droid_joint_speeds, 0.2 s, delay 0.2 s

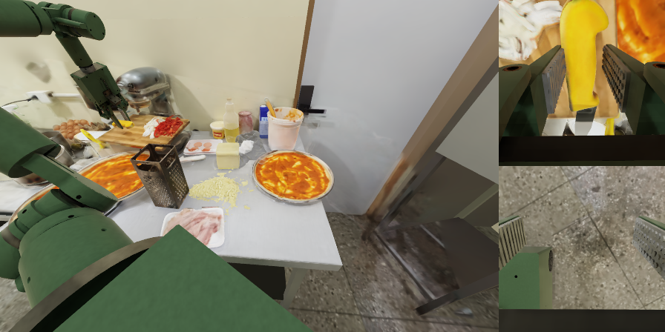R joints 122 -85 71 133 16 -145 -151, 370 -435 -85, 30 -1 -95, 1 -100 1, 85. L joints -111 50 124 -88 -125 72 103, 345 847 218, 19 29 -94, -95 -18 -25, 32. Torso joints 25. Base. Head 35 38. Camera 99 34 504, 64 45 -62, 57 -82 -1

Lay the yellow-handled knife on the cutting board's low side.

[0.00, 0.00, 0.00, 0.00, 0.00, 0.00, 0.00, 0.00, -0.40, -0.06, 0.43, -0.28, 0.34, -0.28, 0.76, 0.78, 0.000, 0.000, 0.000, 0.00, 0.00, 0.00]
